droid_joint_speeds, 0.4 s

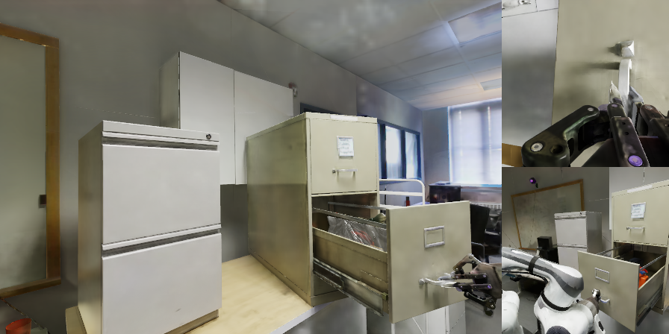R joints -34 -34 -43 -155 59 121 -24, 284 -318 220, 93 17 -32, 34 -7 94, 12. Camera 39 519 536, 81 -58 2, -58 -81 -2

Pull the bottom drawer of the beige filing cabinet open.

[-0.06, -0.02, -0.02, 0.02, -0.08, -0.06, 0.04, 0.39]
